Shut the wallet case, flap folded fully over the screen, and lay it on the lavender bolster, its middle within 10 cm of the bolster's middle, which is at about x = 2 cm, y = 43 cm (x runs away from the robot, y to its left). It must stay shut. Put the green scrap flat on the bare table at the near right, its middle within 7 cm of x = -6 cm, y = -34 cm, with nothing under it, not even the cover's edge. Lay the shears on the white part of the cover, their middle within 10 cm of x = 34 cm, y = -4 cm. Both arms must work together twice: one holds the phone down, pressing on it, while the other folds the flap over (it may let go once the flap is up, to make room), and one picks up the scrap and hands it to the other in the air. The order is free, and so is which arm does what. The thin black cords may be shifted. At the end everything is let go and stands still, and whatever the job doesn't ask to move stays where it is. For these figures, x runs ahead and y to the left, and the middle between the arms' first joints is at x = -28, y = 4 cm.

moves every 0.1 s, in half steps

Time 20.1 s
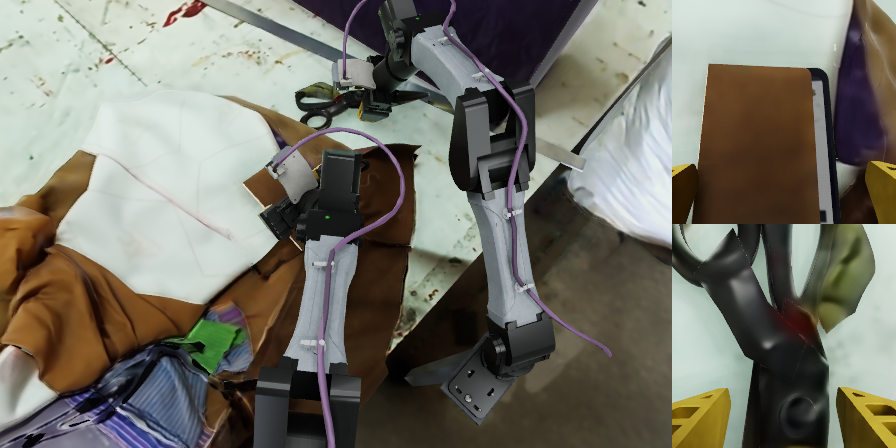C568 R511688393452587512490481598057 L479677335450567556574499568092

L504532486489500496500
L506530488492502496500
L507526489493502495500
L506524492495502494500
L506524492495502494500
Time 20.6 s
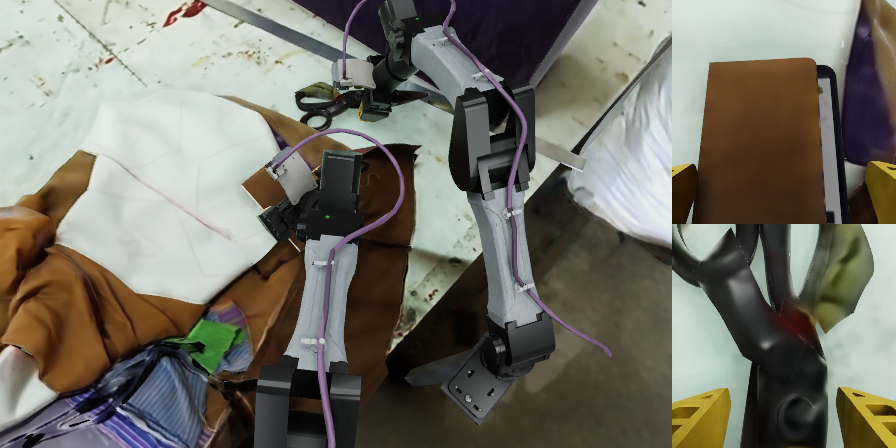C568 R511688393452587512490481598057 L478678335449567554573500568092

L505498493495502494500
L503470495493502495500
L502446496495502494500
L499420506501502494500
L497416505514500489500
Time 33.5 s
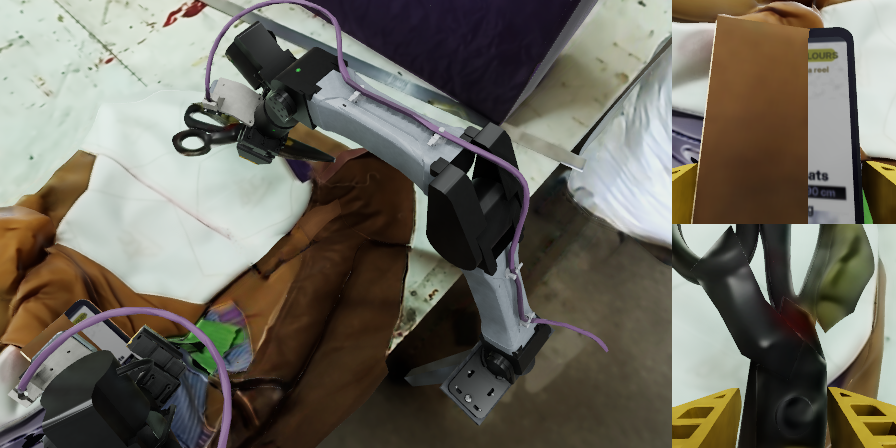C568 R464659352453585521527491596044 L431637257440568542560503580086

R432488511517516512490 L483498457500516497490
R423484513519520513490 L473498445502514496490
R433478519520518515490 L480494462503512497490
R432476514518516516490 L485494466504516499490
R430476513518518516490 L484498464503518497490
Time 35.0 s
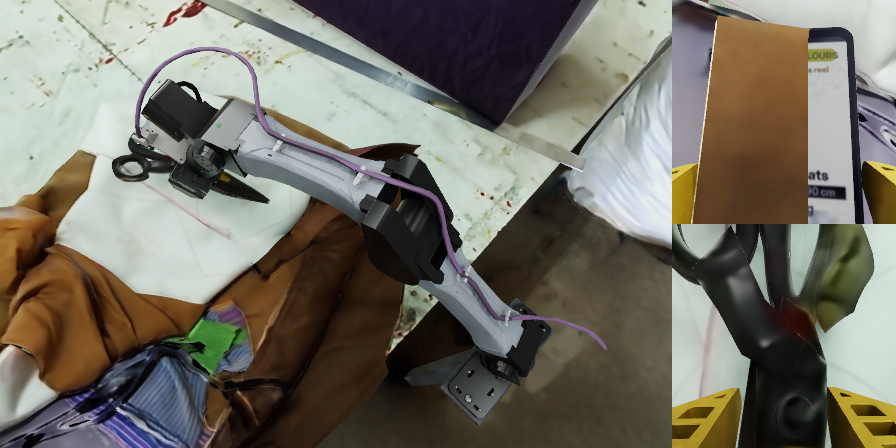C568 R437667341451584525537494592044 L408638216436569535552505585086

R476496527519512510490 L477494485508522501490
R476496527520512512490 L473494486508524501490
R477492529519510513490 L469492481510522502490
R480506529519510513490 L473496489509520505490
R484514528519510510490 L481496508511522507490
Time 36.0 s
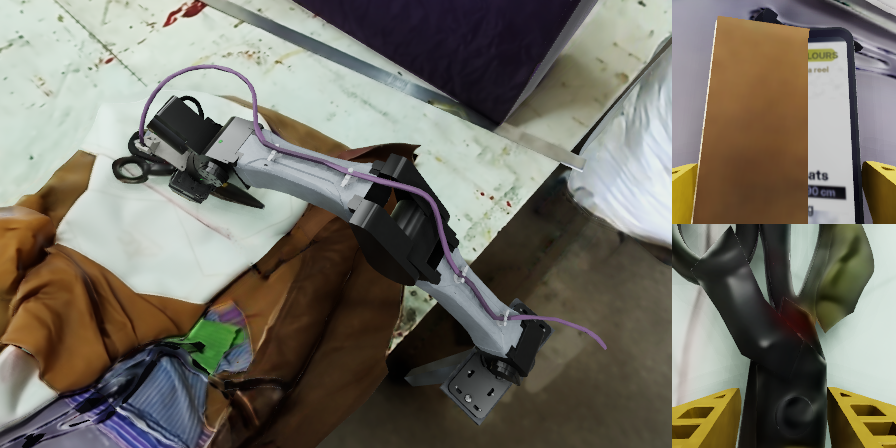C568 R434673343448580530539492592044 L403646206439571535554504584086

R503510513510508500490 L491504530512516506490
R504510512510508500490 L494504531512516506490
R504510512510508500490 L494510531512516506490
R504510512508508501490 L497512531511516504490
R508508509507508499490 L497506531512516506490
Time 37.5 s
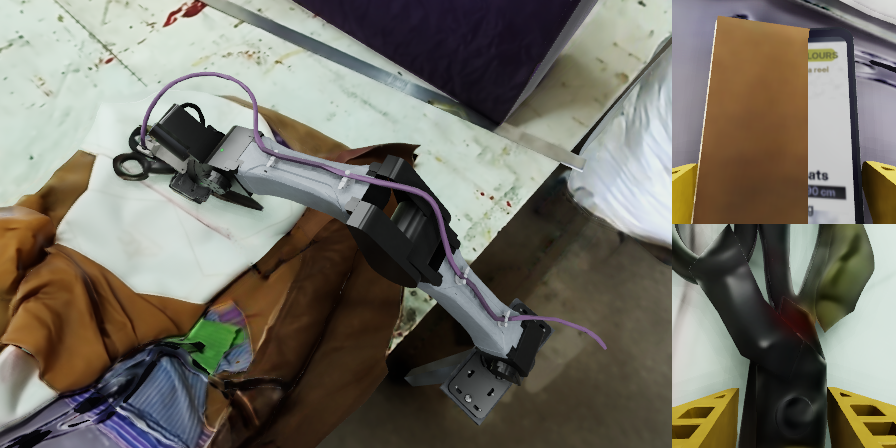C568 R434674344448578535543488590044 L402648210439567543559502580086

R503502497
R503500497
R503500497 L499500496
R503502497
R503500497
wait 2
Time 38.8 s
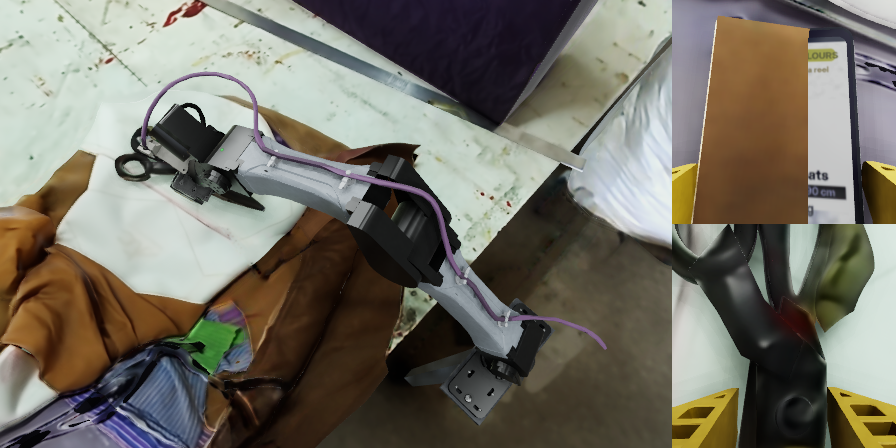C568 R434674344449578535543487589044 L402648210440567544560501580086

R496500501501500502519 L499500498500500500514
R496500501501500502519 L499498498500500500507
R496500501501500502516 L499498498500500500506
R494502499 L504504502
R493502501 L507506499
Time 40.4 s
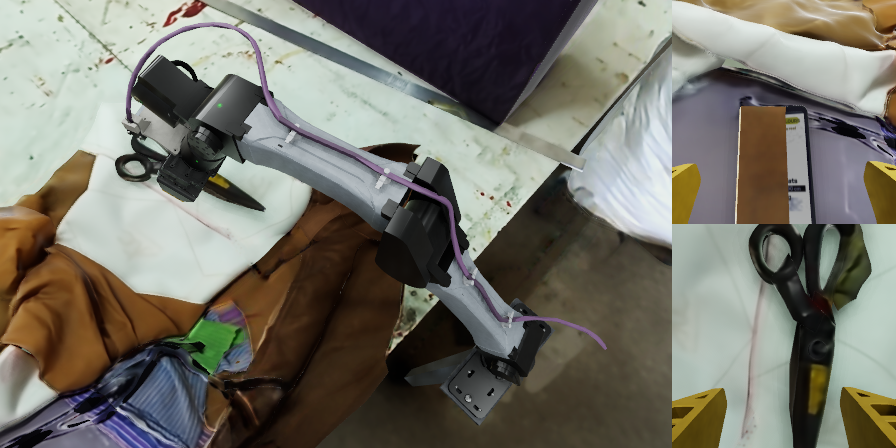C568 R441654333450586514537507593061 L407622213436559548565509576089

R555502409441490491494 L552512535495538525493
R550500406442490493494 L547512542496544529500
R548498404440490492494 L538502544496546537494
R548498404440490492500 L535494546497548541500
R550500406440490492500 L536492548498548542494
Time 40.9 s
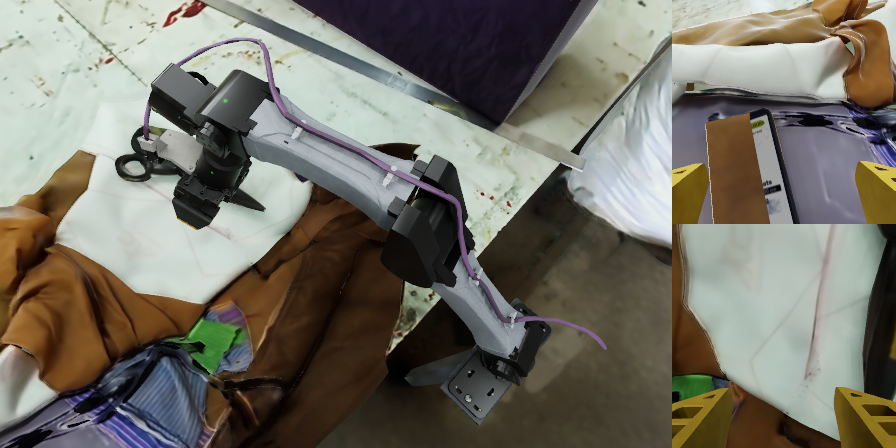C568 R447655317455587481531535588054 L416625219439551561578523558079

R551500404440490492500 L536490548498548542500
R551496404440490492494 L539492548498548542494
R548492404438490494494 L541494547498548542500
R545494407441490494494 L542494546498548542494
R541498408442490495500 L542494546498548542500
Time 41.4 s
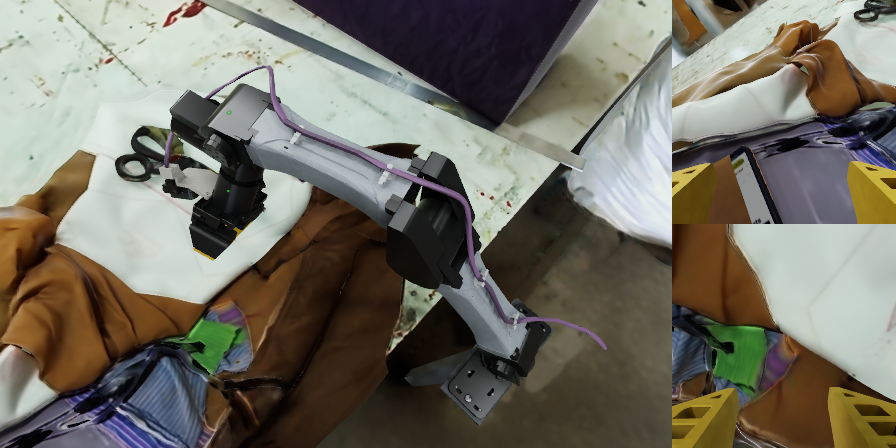C568 R454658301462579451530560574047 L422625226446539575582543537070

R533508411446488497500 L542494546498548542494
R525514413450488499500 L545496546498548542500
R516526418456490500500 L545498543498548542494
R507540422459490500500 L547498542498548542500
R496550426464490503500 L548500541498548542494
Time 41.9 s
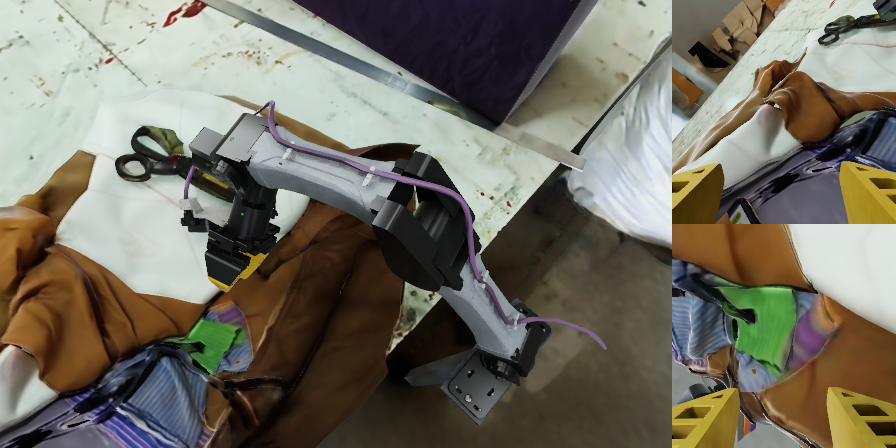C568 R459664290468566433532575558046 L427624232458530586578561517062

R487558433468490505500 L550500542500548541500
R490570446474492503500 L551504541500548541495
R492578458478494502500 L550504539499546540500
R496578467483496501500 L549508538498546538494
R497572471487498500500 L546512537496546537495
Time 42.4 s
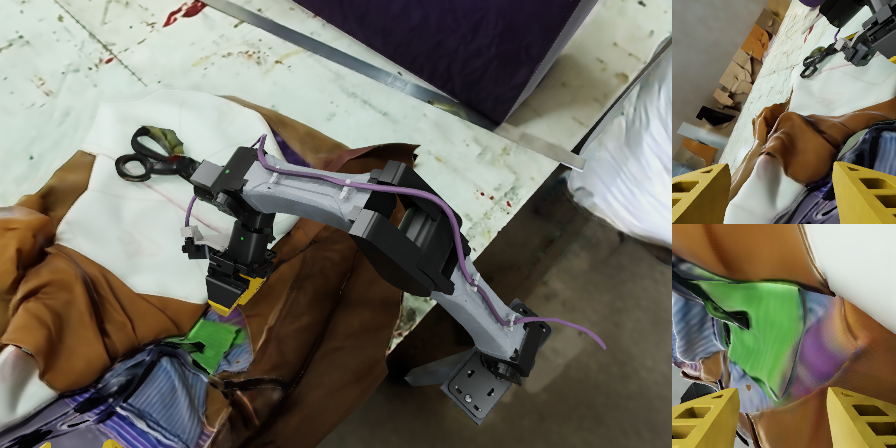C568 R457673282469558425528581551046 L435623240478522595559581495053

R498556478488498502500 L534516526497534525500
R499542480489500499500 L533514525498532523500
R502532483487500497500 L533510522499530521500
R505530483488500494500 L535512523498530520500
R506528482488500494500 L525510515499522514500
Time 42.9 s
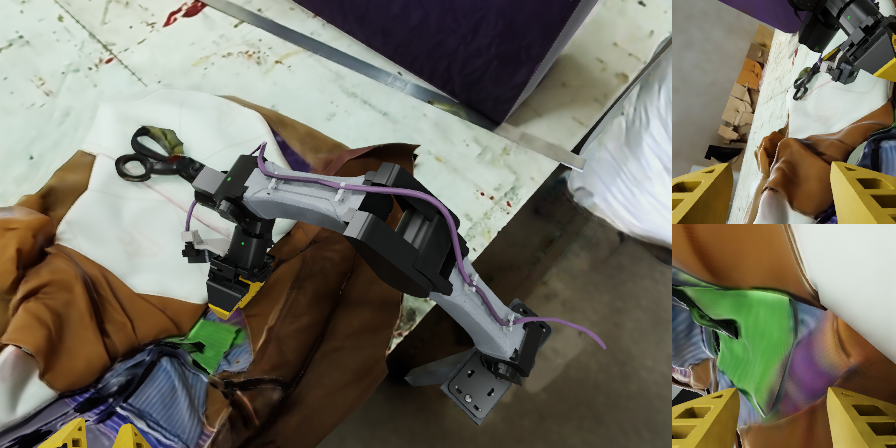C568 R456675281468557425525582551046 L440624244491521597543589485052

R507530484489500493500 L523506515500520513493
R507528484489500493500 L521506514499520511493
R504518489493500495500 L524506517499522511500
R504508492 L524504517499522511500
R505506493 L525500515499522511500
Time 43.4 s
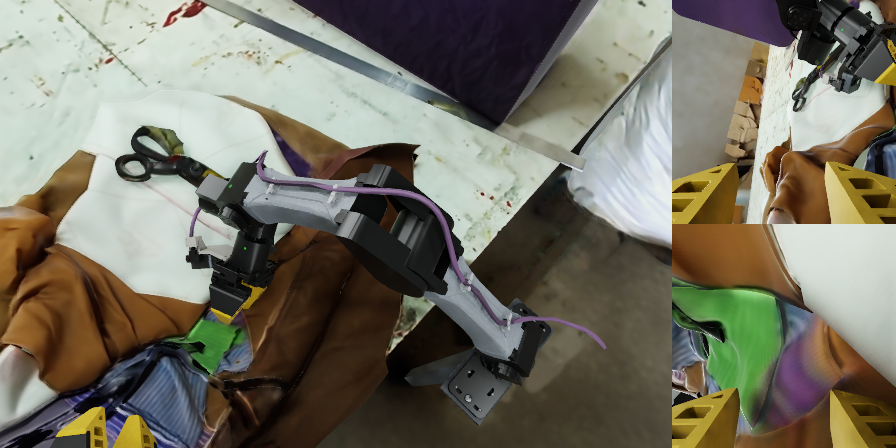C568 R457679280468555422526584548046 L442625246498521598533593481045

R506502495 L522500511499518506500
R505500496 L518502506498512501500
R503500497 L515504503498508494500
R503500497 L515506503497508493500
R503500497 L515506503498506491500
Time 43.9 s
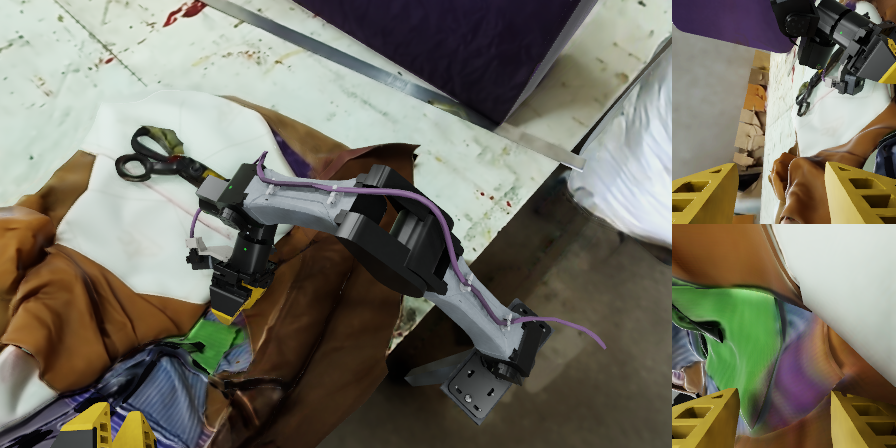C568 R457679279468555422526584548046 L443625247500521598527594480045

R503500497 L515504503497506490500
R503500497 L511504501497506490500
R503500497 L507504499498504491500
R503500497 L503504500
R503500497 L503506500
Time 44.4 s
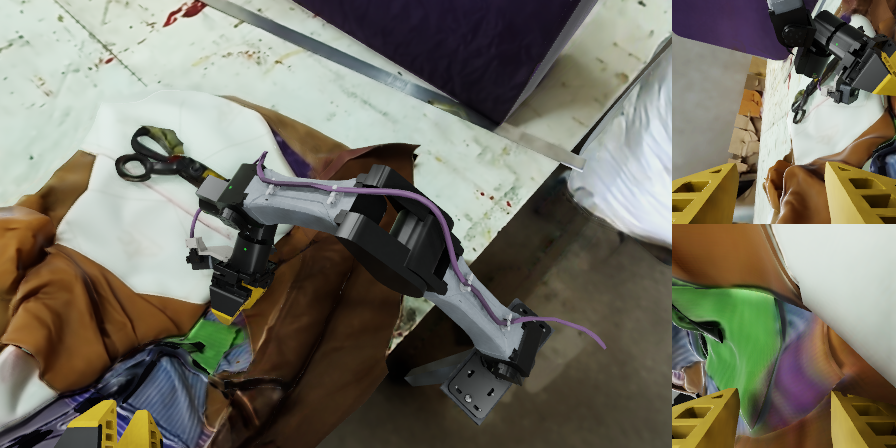C568 R457679279468555422526584548046 L445625248504522598529593478045

R503500497
R503500497
R504500499
R504500499
hold
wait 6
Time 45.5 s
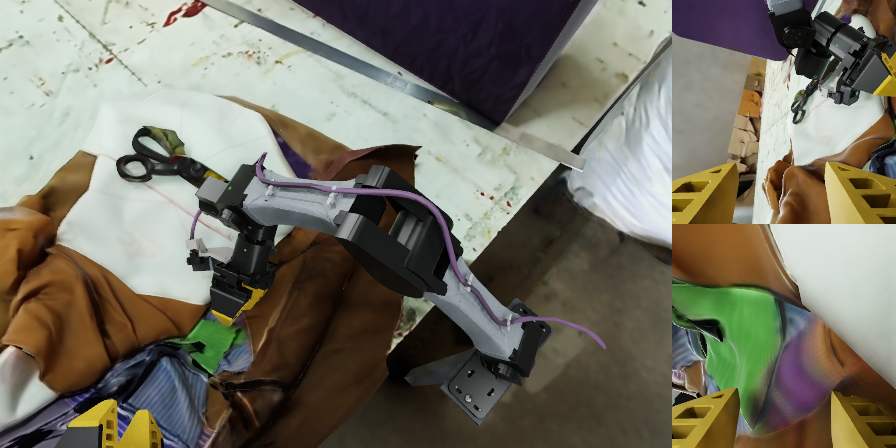C568 R457679279469554422527584548046 L445625248504522598530593478045

hold
hold
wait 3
R492500494
R485502484
R477502478
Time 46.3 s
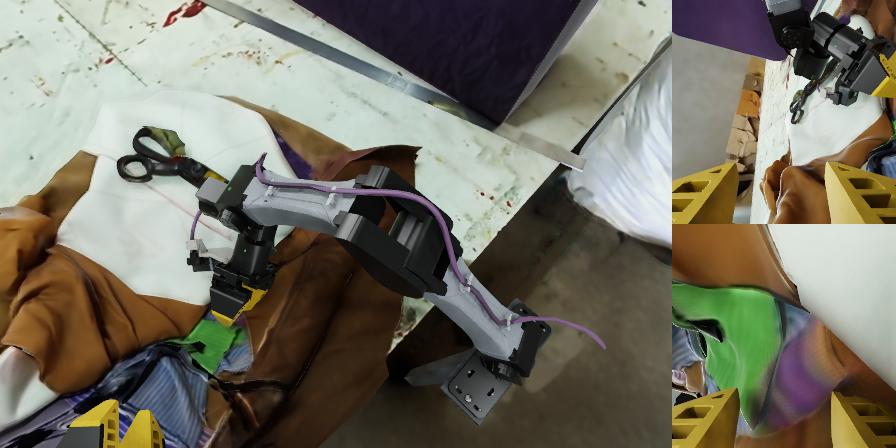C568 R457679279469554422528584547046 L445626248504522597531593478045

R470502470
R465500469
R460498473502500506500
R462488479503498510500
R463480483504498515500
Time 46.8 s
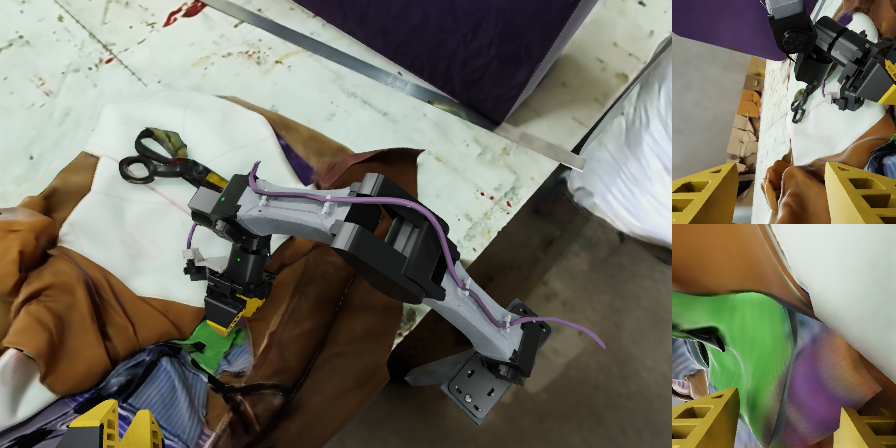C568 R456679275472555421534582546046 L445625248504522598530593478045

R465470485500498516500
R466460487494500518500
R466450489481504521500
R465444492468510524500
R466440497456514525500
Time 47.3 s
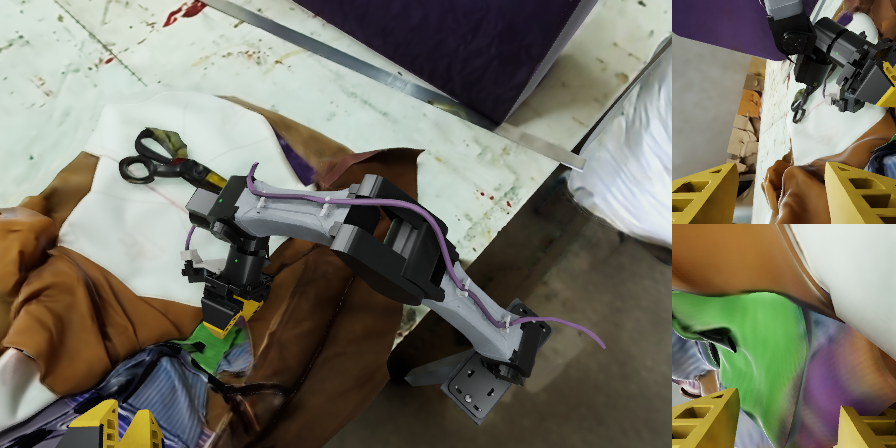C568 R456678274471551419536584541046 L445625248504522598530593478045

R466430497446518529500
R466430497447516530494
R465432495453514531494
R465440492464510532485
R467444491474506534488
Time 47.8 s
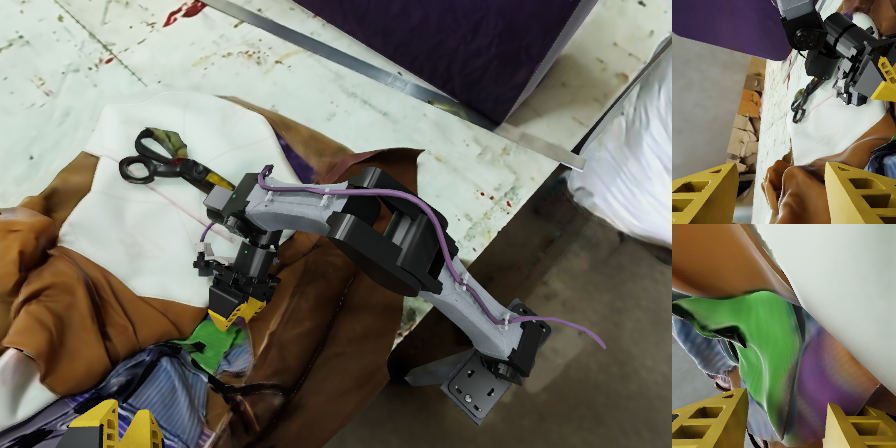C568 R456677275464537414541589521033 L445625248504522598530593478045

R466444489478504536482
R466444487481502536488
R465444485482502538484
R462442485482500538489
R461440483483500539485
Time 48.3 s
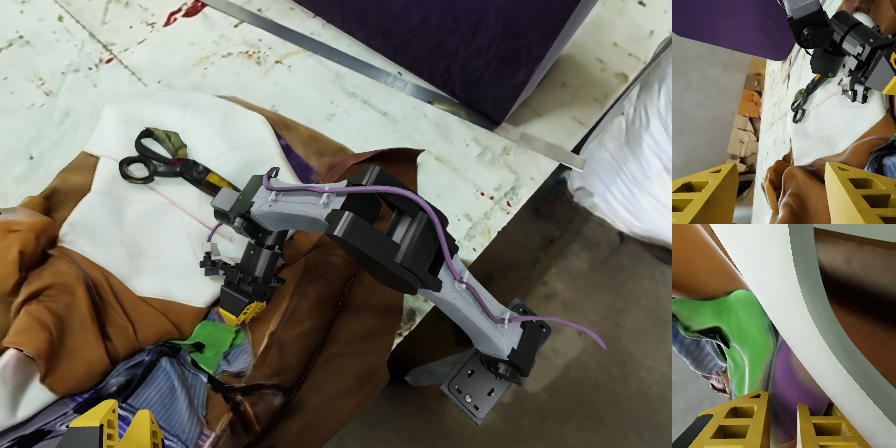C568 R457680276463536415541589520008 L445625248504522598530593478045

R459442482483500537491
R459440482481500536495
R459438482479500535500
R466428489481502534500
R471416496481502534500
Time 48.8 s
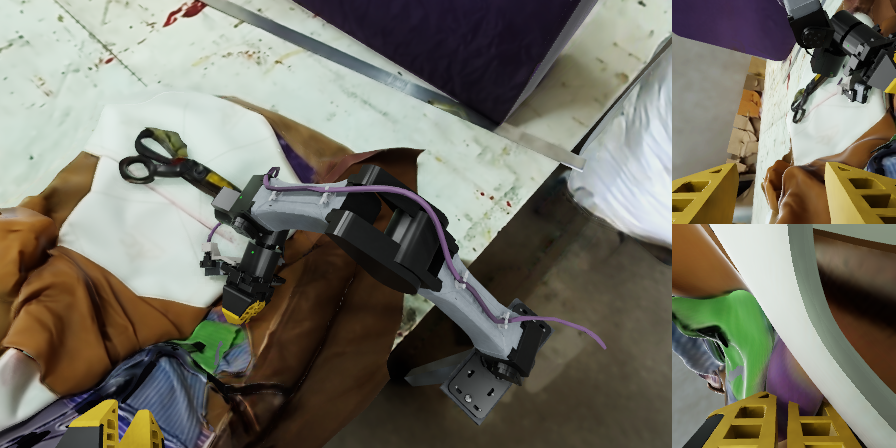C568 R457679276463536414540589520002 L445625248504522598530593478045

R478402505481502534499
R487394516484500534499
R495402532495500532500
R503412539500500528500
R505442537501504523500
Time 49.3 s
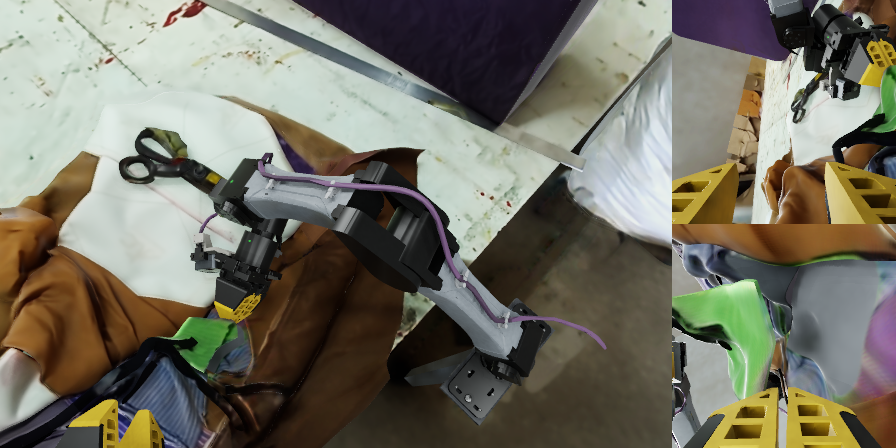C568 R458665276462525411534593512001 L445625248504522598530593478045

R501464530502504519500
R494478521502504519500
R487482516504502520500
R485484517505504522500
R484484518505504522500
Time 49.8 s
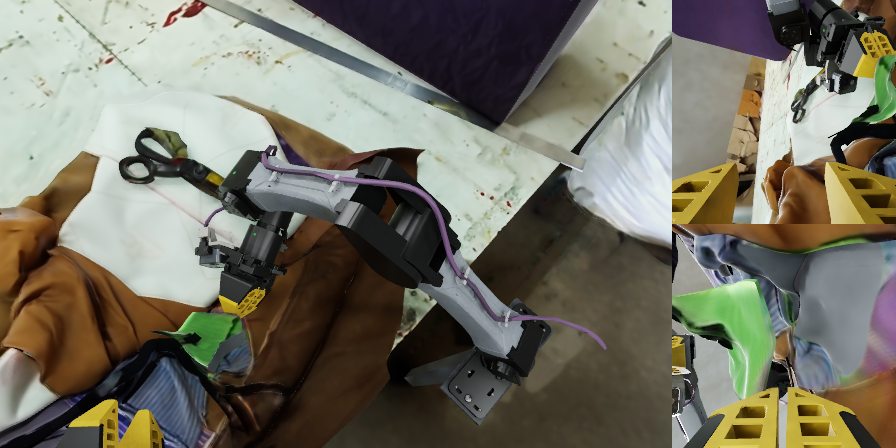C568 R460664277462523410534593510001 L445625248504522598530593478045

R484484518506504521500
R485488517507502518500
R487490513507502515500
R491494508506500511500
R497500503
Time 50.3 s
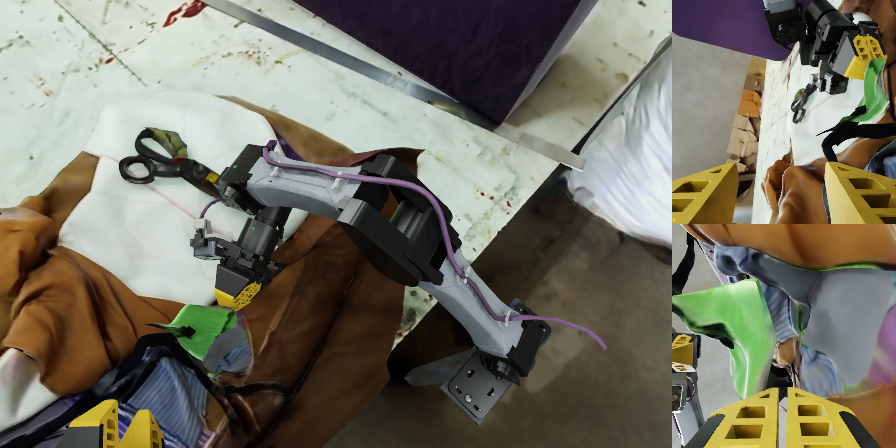C568 R458662279459522412527596512001 L445625248504522598530593478045

hold
hold
hold
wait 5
R510496502504508492500 L508508506
R518490506507518487500 L514518514
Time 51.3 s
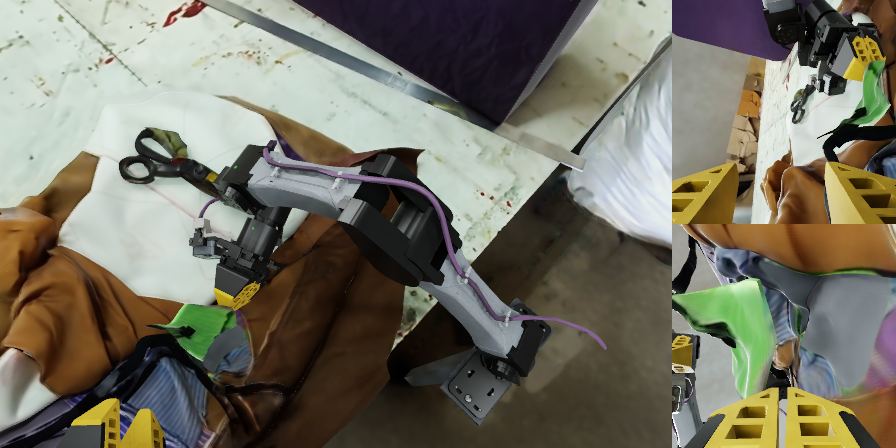C568 R458663279458523412527595512001 L446627248505522597530593477045

R526484507509524480500 L522524521
R524474514513528481500 L520518522
R516476520516530482500 L518508522503496507500
R518488519515532477500 L515504521505494509500
R518494519515532475500 L513506523505494506500
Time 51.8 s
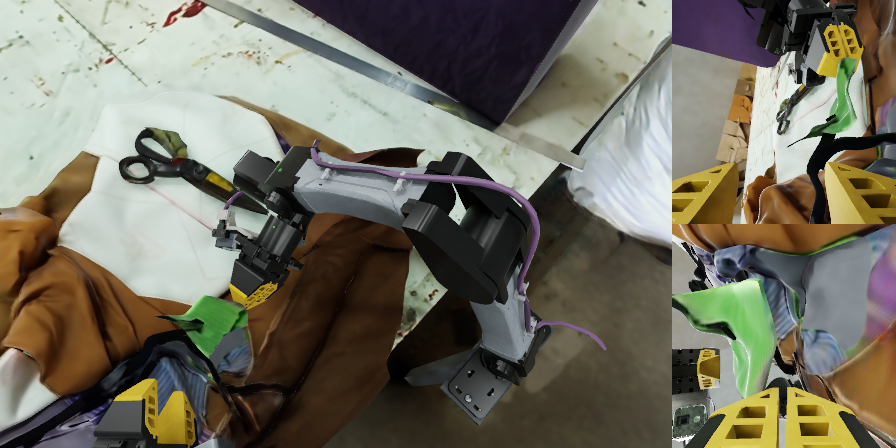C568 R464658280448533421539591512001 L452634253508524597532591475045

R518494519515534475500 L512506521505494506500
R518492519515536475500 L512506521505492506500
R520490518515538475500 L510504522506492508500
R518488516517540473500 L513504523508492506500
R518486516517542470500 L510502522508492506500
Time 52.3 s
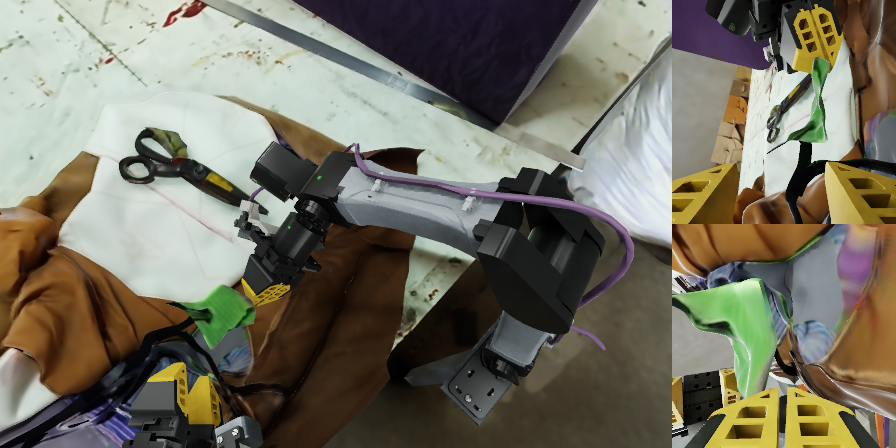C568 R469654282440547435555583510001 L457640258508525596532591473045

R517484515519544469500 L509502524508494506500
R516484510519546466500 L507500525509494508500
R519486508519548466500 L509504526508494506500
R520488502519548466500 L509508526507492505500
R521492504516548466500 L507506525507492505500
